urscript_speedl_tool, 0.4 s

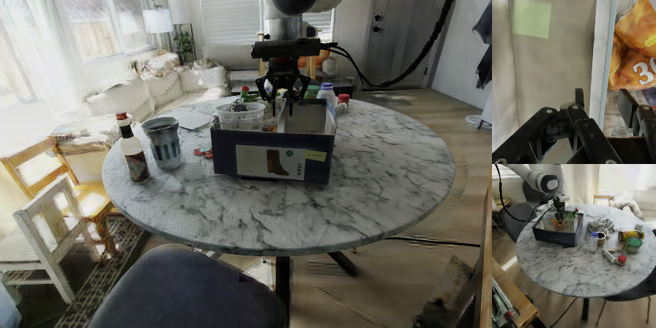R 86 218 662, 1 100 -4, -98 2 21, 40. Camera 339, -3 49 87, 100 6 0

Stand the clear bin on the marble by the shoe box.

speedl(in_tool([-0.001, -0.002, -0.002, 0.00, 0.00, 0.00]), a=5)
rq_move(140)
